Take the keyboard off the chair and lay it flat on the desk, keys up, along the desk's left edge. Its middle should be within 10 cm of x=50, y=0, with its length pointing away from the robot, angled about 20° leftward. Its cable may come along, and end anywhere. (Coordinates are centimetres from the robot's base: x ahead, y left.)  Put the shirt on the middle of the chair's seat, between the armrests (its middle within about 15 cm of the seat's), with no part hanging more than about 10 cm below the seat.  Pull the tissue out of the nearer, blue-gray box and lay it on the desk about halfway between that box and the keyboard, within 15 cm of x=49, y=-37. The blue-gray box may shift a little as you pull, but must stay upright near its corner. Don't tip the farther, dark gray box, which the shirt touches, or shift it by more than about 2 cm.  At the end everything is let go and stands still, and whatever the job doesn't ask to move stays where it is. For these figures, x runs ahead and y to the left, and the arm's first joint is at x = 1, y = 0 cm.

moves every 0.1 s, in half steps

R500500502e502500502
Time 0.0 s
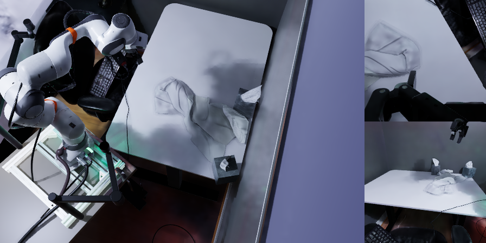C563 R440824507499597525442479578084e350755411

R501504508500504502500e505498505
R503508518501508504500e510496511
R504512532501514506500e519494520
R507516548501520508500e526492529
R507520564501526510500e534490540
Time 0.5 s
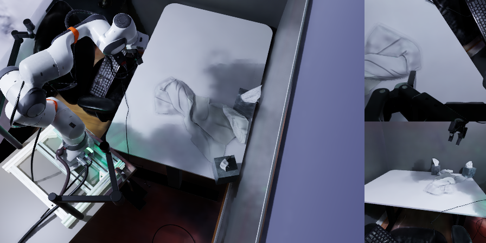C563 R440827510498597525447478582084e352754413

R507524580502530512500e542490551
R509528592502534514500e549490560
R508534602502538516500e556492569
R509542608501544518500e561494576
R506550616501548520500e564498584
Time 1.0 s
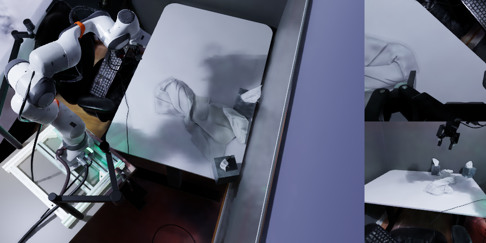C563 R440834524496596526469474591084e359753422

R503558623499550522500e566502592
R500566629499554524500e569506599
R497574634497556525500e569512603
R491582637498560527500e568520610
R485592639498562529500e566526612
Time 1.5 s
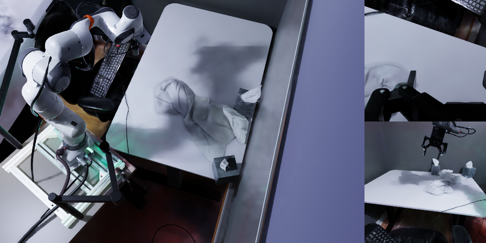C563 R438848545491596527505474596084e370754438

R479600640496564529500e565534616
R473608637496566531500e561542617
R467616636494568531500e557550619
R460622633494570531500e551558620
R455628628492570531500e547566619
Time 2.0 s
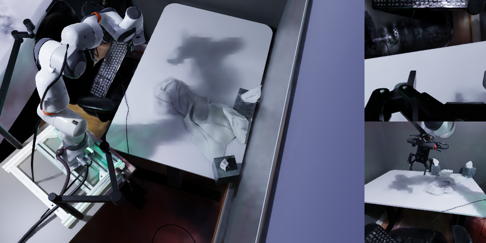C563 R431870567486595528548482586084e379761458

R451634622490570532500e543572615
R446638615490572532500e538578614
R440642607488572532500e532584609
R435644598488572532500e525588604
R432644590488572530500e520592598
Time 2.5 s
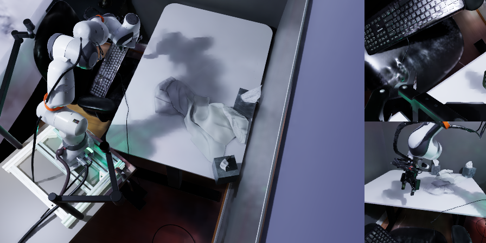C563 R419897584480594528582500558084e384774476

R431644581486570530500e515596593
R430642573486570528500e510596585
R430638562486568528500e505598578
R431634554486566526500e502596572
R434628546487562524500e499594565
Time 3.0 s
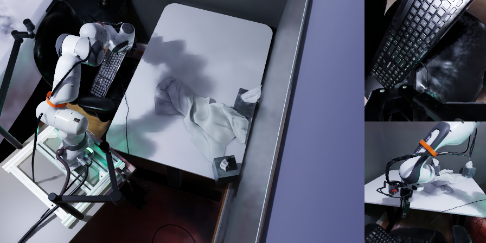C563 R404924592476594526596519519084e385790490

R437622539487560522500e496592557
R440614533487556520500e495586549
R443604528489552520500e492582544
R449592525490548518500e491576538
R454582521490544516500e492568531
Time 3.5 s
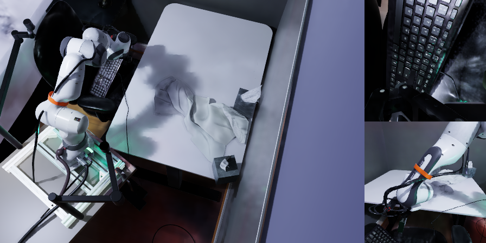C563 R393945593474593525594530486084e384803498

R462570517492538513500e491558525
R468556517493532511500e493550521
R476542518497526508500e494540515
R484526518499518506500e495528511
R490512518501512504500e497518507
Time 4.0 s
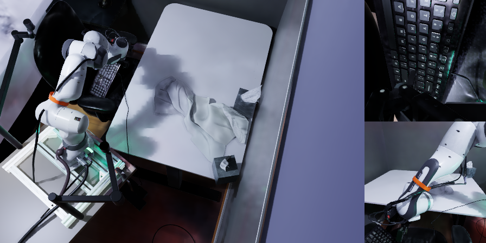C563 R388955593473593525590533471084e383810501

R494504517500508502500
R496498517502506502500
R496498517502506502500
R496500515
R496500513
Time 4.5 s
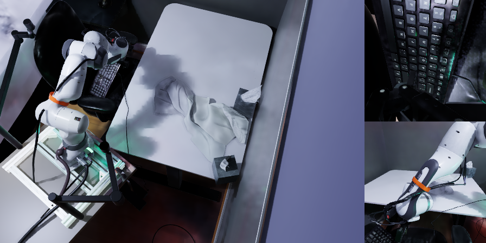C563 R388955594473593525589534469084e383811502

R495500511
R497502508
R499502504
hold
hold
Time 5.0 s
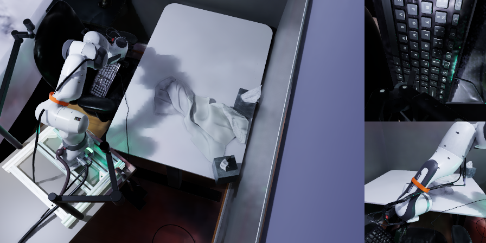C563 R387955595473593526588534468084e383812502

hold
hold
hold
hold
hold
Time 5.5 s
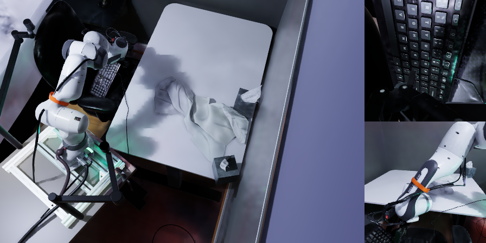C563 R387955595473593526588534468084e383812502

hold
hold
hold
hold
hold
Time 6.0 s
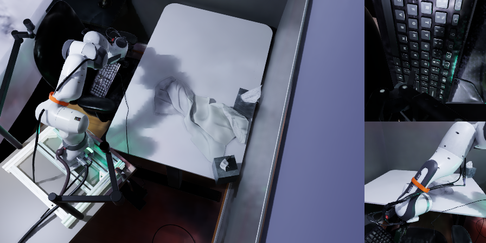C563 R387955595473593526588534468084e383812502

hold
hold
hold
hold
hold
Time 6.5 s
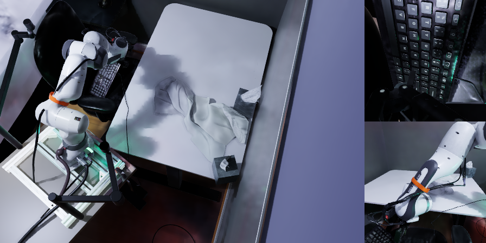C563 R387955595473593526588534468084e383812502

hold
hold
hold
hold
hold
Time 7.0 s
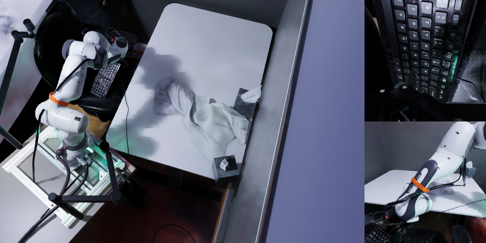C563 R387955595473593526588534468084e383812502

hold
hold
hold
hold
hold
